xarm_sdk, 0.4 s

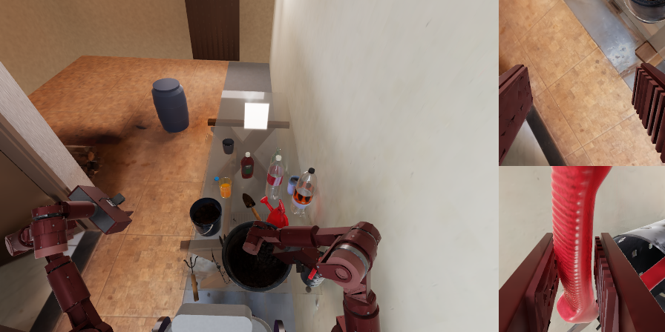R 275 -339 258, -26 -77 -59, 24 54 -81, 16. L 382 367 473, 56 -2 -83, -53 -78 -33, 51. Camera -41 -58 1160, 68 -1 -73, 2 -100 3
right.set_servo_cartesian([274.5, -338.8, 258.0, -125.9, 2.8, 159.6])
right.set_gripper_position(149)
left.set_servo_cartesian([382.2, 366.8, 472.6, -158.0, -26.7, -44.4])
left.set_gripper_position(469)

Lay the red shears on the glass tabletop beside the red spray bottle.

right.set_servo_cartesian([278.0, -342.0, 370.9, -125.7, 2.9, 159.3])
right.set_gripper_position(64)
left.set_servo_cartesian([382.3, 366.7, 472.6, -158.0, -26.7, -44.4])
left.set_gripper_position(465)
